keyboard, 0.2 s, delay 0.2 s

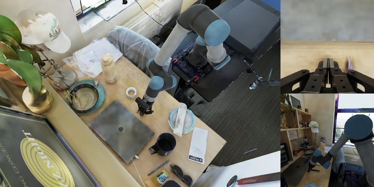R 10 1182 459, -28 91 -30, -73 0 68, 1. Camera 1208, 0 89 46, 100 0 0

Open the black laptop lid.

> a2 s3 x1
